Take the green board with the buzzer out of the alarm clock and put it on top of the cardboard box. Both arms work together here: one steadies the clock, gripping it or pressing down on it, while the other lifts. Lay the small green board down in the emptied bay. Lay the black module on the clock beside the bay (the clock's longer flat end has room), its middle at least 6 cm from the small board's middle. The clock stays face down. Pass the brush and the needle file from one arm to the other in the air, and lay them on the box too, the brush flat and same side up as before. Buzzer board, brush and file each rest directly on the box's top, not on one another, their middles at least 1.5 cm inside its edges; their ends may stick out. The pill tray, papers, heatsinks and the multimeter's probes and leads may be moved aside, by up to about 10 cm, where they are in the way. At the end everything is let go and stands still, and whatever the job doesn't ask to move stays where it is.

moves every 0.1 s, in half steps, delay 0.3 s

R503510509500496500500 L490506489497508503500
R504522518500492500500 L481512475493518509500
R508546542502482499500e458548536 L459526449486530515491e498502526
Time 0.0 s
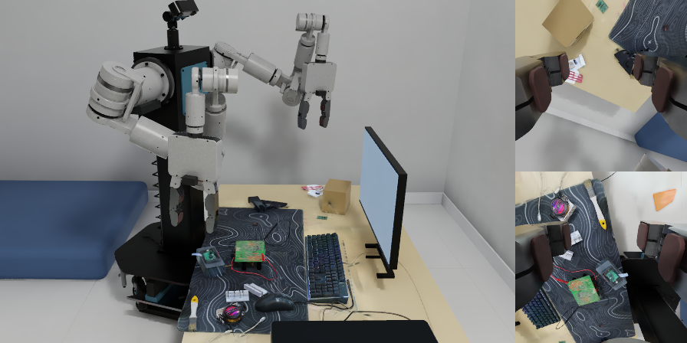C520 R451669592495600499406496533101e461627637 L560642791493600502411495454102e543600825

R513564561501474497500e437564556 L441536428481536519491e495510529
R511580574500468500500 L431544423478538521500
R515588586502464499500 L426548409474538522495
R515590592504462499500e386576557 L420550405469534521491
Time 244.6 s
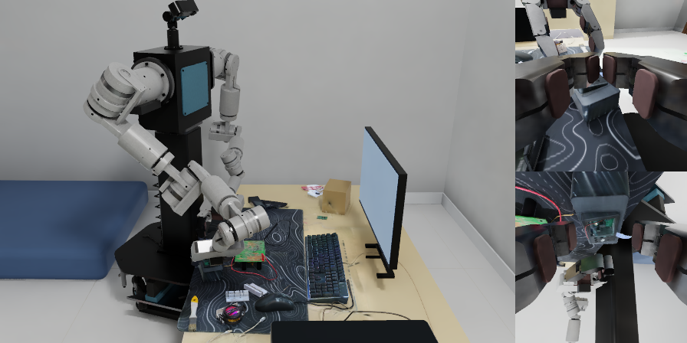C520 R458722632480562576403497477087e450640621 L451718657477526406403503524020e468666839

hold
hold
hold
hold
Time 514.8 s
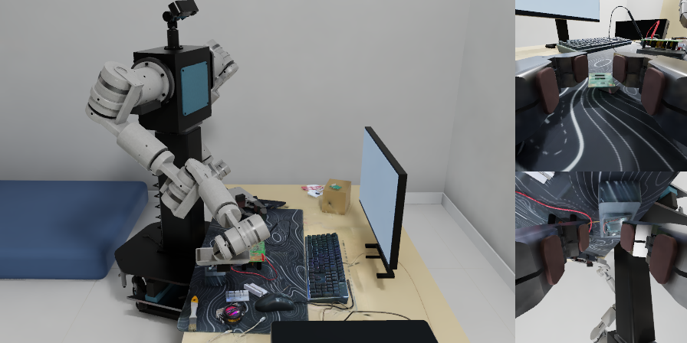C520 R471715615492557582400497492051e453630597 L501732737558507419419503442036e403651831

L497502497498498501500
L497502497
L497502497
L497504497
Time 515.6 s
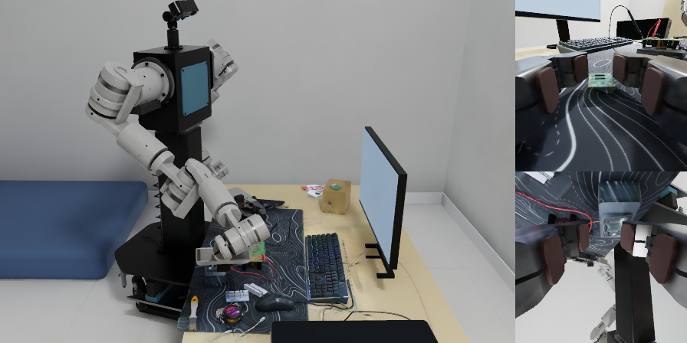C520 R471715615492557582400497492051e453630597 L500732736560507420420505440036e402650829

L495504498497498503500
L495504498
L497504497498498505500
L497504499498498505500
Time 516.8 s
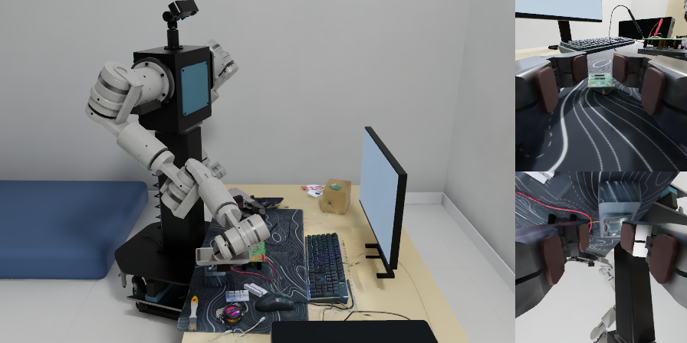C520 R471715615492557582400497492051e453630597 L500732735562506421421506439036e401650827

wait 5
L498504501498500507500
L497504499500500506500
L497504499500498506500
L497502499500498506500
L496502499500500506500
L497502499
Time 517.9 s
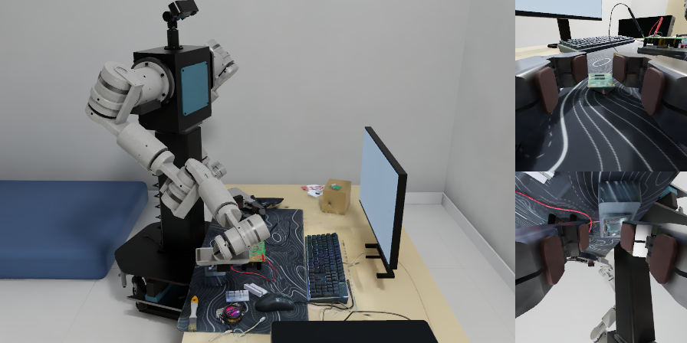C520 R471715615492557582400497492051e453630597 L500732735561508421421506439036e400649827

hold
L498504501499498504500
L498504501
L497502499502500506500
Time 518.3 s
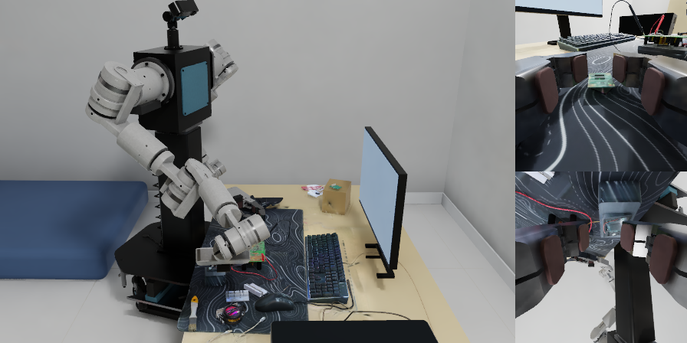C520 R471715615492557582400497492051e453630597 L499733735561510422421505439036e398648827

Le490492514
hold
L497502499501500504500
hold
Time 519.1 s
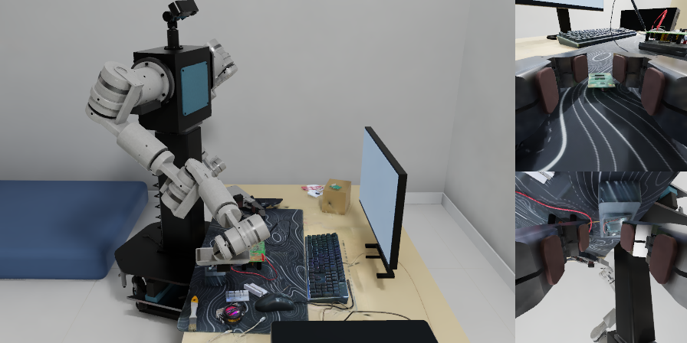C520 R471715615492557582400497492051e453630597 L499734735562515423422503438036e395645829

hold
hold
L500500500503498503500
L502502499
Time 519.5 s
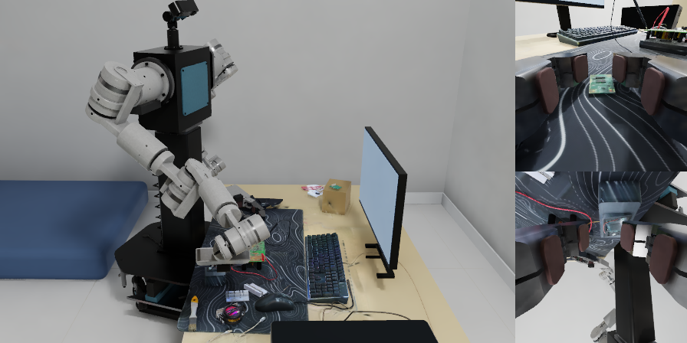C520 R471715615492557582400497492051e453630597 L499734735562517423422503438036e394644830

hold
Le497496516
Le496494514
hold
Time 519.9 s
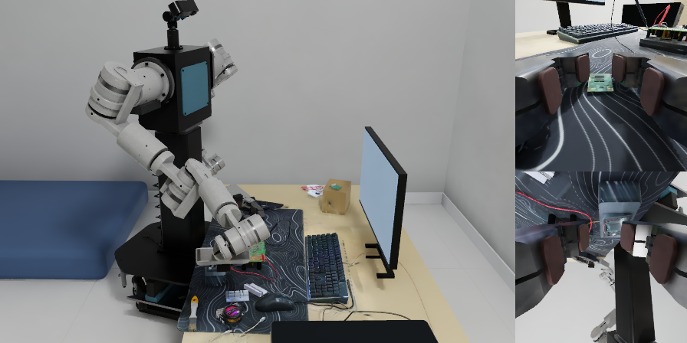C520 R471715615492557582400497492051e453630597 L499734735562518424422502437036e393643831

hold
hold
hold
hold
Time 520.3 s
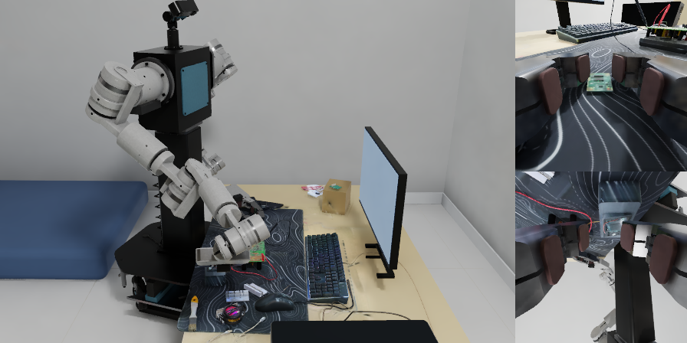C520 R471715615492557582400497492051e453630597 L499735735562519424422502437036e393643832

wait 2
L500498500503500501507
L497496499503500501507
L496494501499498498505
L496498506
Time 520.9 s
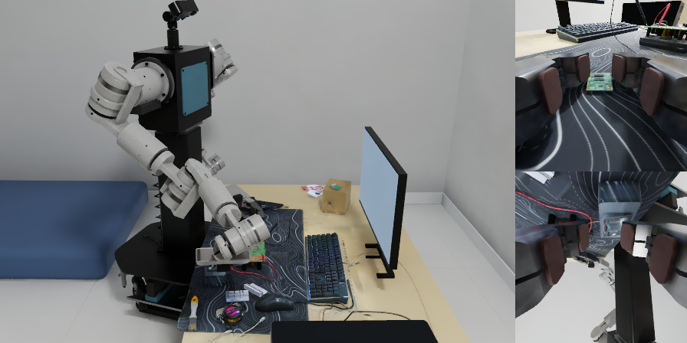C520 R471715615492557582400497492051e453630597 L499735735562519424422502437039e393643832

L493500511497494499500
L492500513497490499500
L492504513497490499500
L491504512497492497500
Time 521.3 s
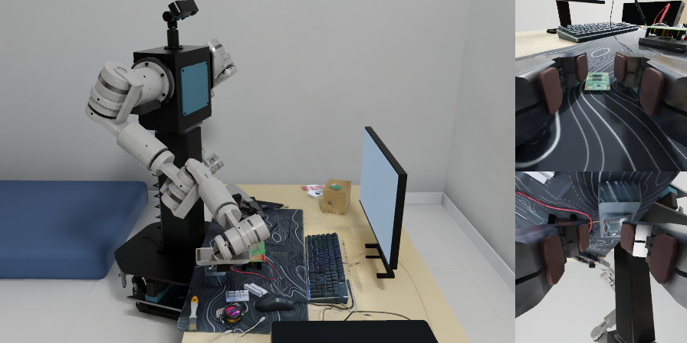C520 R471715615492557582400497492051e453630597 L498734735563519425423502436047e392642831

L494508508497494497500
L499510504497496499500
L502510499496500499500
L502510499495500498500
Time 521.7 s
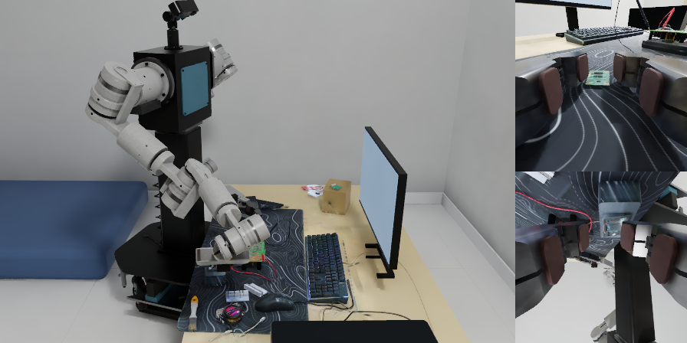C520 R471715615492557582400497492051e453630597 L496734738568515428427503432046e392642826

L501508502
L501508502
L499516504497498510500e504502492
hold
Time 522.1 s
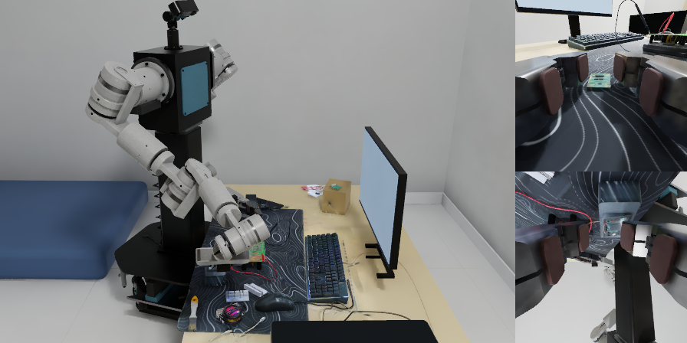C520 R471715615492557582400497492051e453630597 L496733738569510428428506431046e395645825

hold
hold
hold
hold
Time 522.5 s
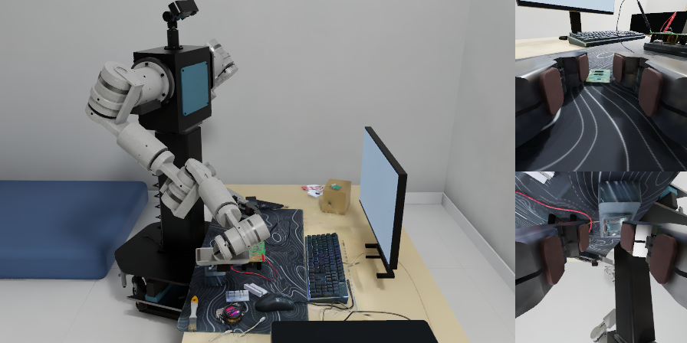C520 R471715615492557582400497492051e453630597 L496735738569511429428502431046e395645824

hold
hold
hold
hold
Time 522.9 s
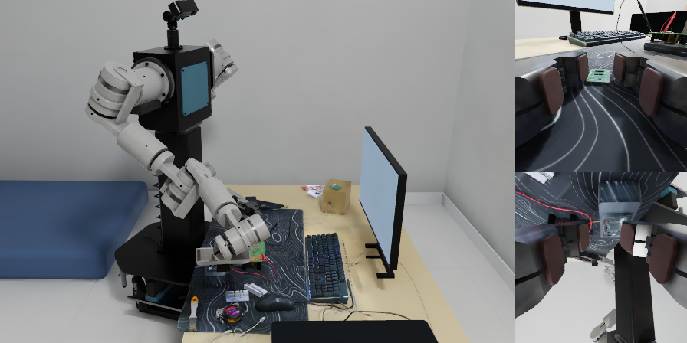C520 R471715615492557582400497492051e453630597 L496735738569512429428502431046e395645824

hold
hold
hold
hold
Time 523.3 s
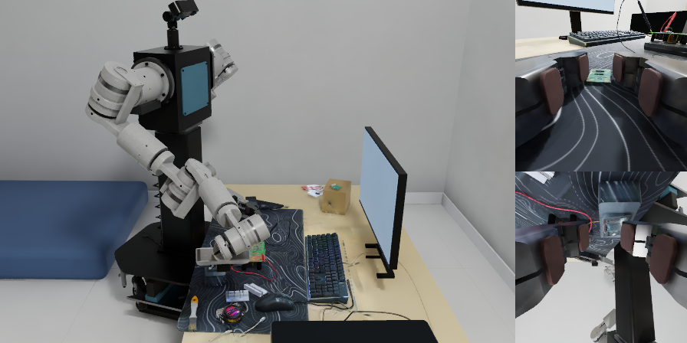C520 R471715615492557582400497492051e453630597 L496735738569512429428502431046e395645824

hold
hold
hold
hold
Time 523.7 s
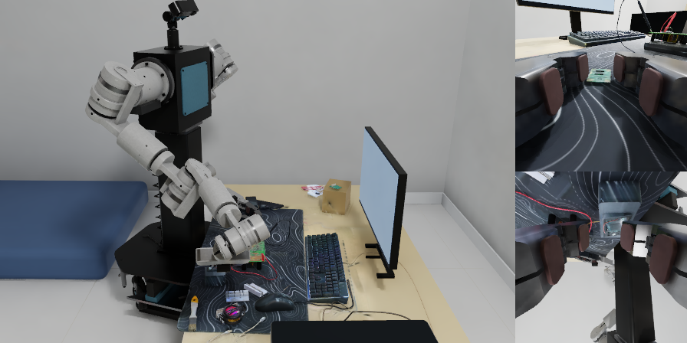C520 R471715615492557582400497492051e453630597 L496735738569512429428502431046e395645824

hold
hold
hold
hold
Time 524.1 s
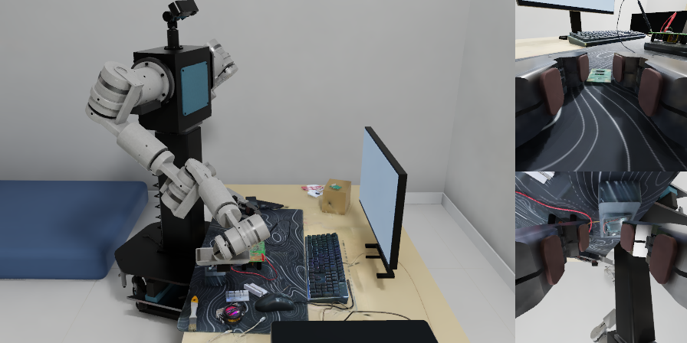C520 R471715615492557582400497492051e453630597 L496735738569512429428502431046e395645824

hold
hold
hold
hold
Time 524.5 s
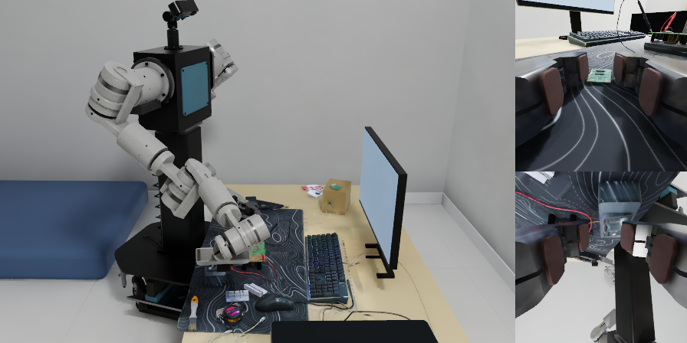C520 R471715615492557582400497492051e453630597 L496735738569512429428502431046e395645824

hold
hold
hold
hold
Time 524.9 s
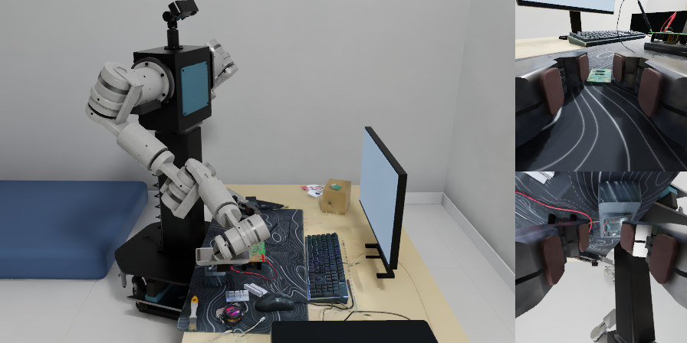C520 R471715615492557582400497492051e453630597 L496735738569512429428502431046e395645824

hold
hold
hold
hold
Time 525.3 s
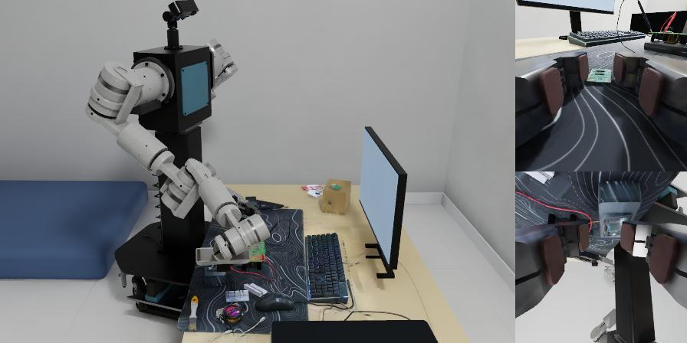C520 R471715615492557582400497492051e453630597 L496735738569512429428502431046e395645824

hold
hold
hold
hold
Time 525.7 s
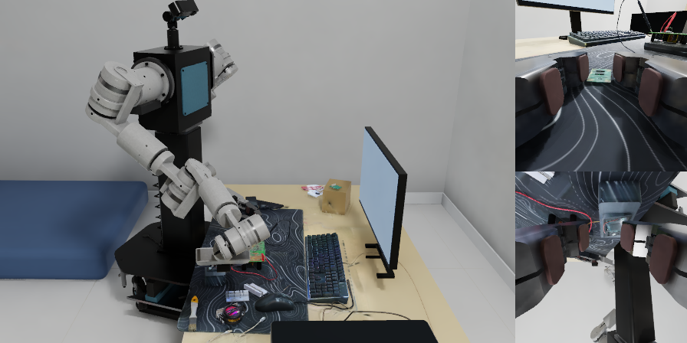C520 R471715615492557582400497492051e453630597 L496735738569512429428502431045e395645824

hold
hold
hold
hold
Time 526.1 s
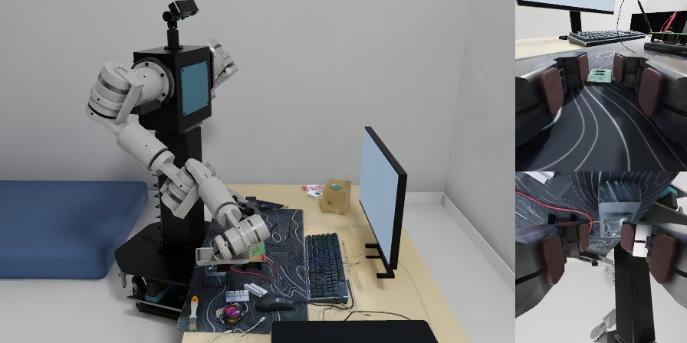C520 R471715615492557582400497492051e453630597 L496735738569512429428502431046e395645824

hold
hold
hold
hold
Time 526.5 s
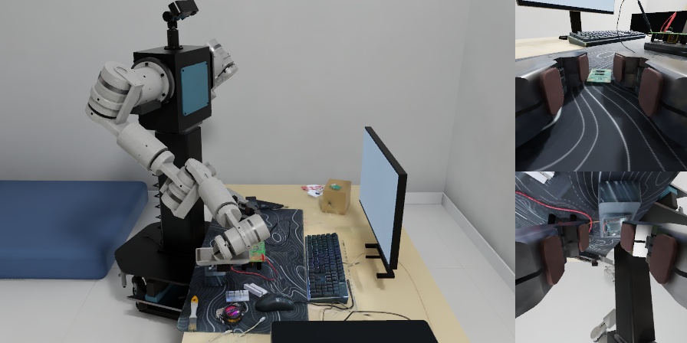C520 R471715615492557582400497492051e453630597 L496735738569512429428502431045e395645824

hold
hold
hold
hold
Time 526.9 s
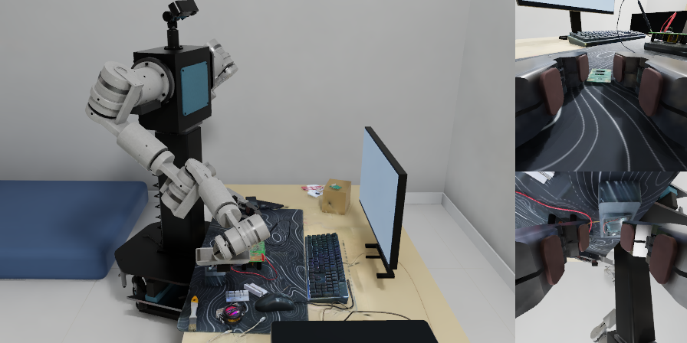C520 R471715615492557582400497492051e453630597 L496735738569512429428502431046e395645824

hold
hold
hold
hold
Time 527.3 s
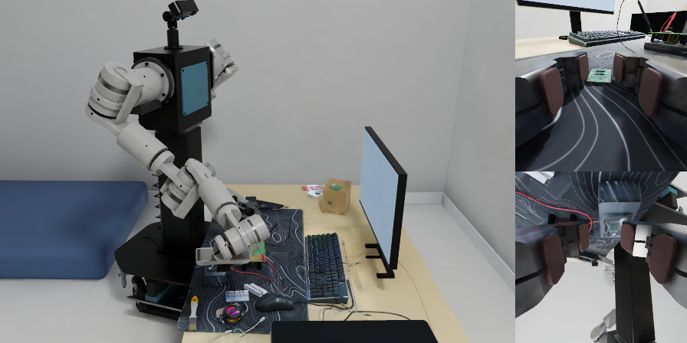C520 R471715615492557582400497492051e453630597 L496735738569512429428502430046e395645824

hold
hold
hold
hold
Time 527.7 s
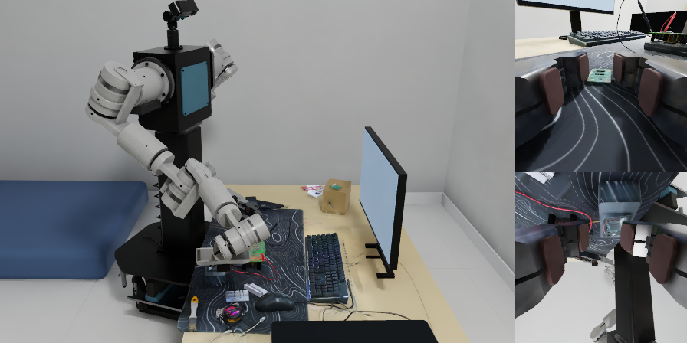C520 R471715615492557582400497492051e453630597 L496735738569512429428502430046e395645824

hold
hold
hold
hold
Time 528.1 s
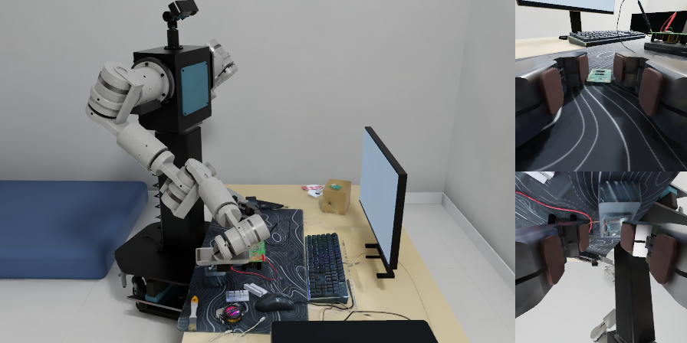C520 R471715615492557582400497492051e453630597 L496735738569512429428502430046e395645824

hold
hold
hold
hold
